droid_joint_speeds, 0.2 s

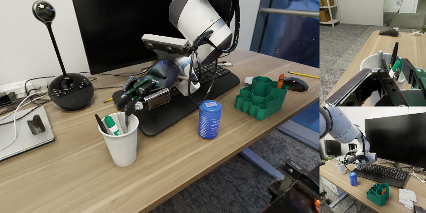R joints 0 70 13 -67 62 98 46, 620 353 132, -32 92 -21, 94 33 0, 30. Camera 252 455 368, 75 -39 -54, -48 -87 -4

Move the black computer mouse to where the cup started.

[-0.02, -0.02, 0.00, -0.01, -0.01, -0.01, 0.01, 0.67]
